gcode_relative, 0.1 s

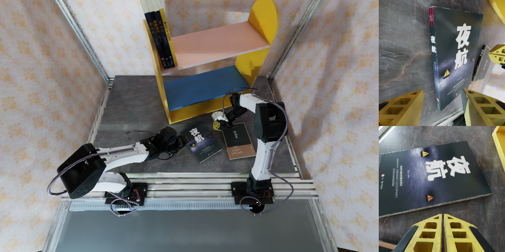R 321 -148 51, -26 69 -68, 94 33 -1, 0. L 214 30 60, 35 -59 -73, 37 -63 69, 45. Camera -112 1 854, 48 0 -87, -1 -100 0

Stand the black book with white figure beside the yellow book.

T2 G91 G1 X0.6 Y-0.8 Z-1.0 A0.0 B0.0 C-0.2 S42.7
